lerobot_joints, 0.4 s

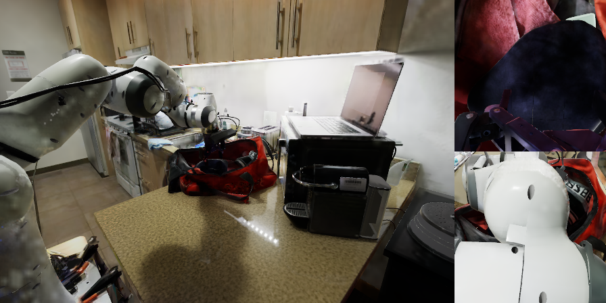R joints 14 54 12 -68 -12 130 -61, 736 305 107, 13 6 -99, -99 1 -13, 88. Camera 93 -515 530, 63 70 -33, 74 -67 -2
{"j1.pos": 14.5, "j2.pos": 54.3, "j3.pos": 11.8, "j4.pos": -68.5, "j5.pos": -12.0, "j6.pos": 129.8, "j7.pos": -61.3, "grip.pos": 100}

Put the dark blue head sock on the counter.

{"j1.pos": 15.4, "j2.pos": 59.4, "j3.pos": 11.2, "j4.pos": -65.3, "j5.pos": -13.0, "j6.pos": 133.5, "j7.pos": -60.7, "grip.pos": 100}
